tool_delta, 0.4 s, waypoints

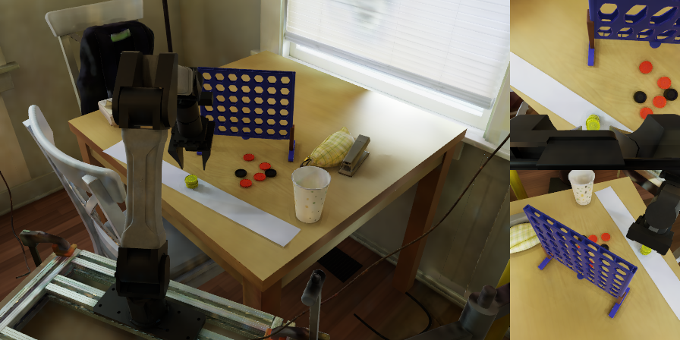R -157 665 939, 3 95 32, 100 0 -7, 54. Camera 726, 0 59 81, 100 0 0

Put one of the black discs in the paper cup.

R503562485494513511500
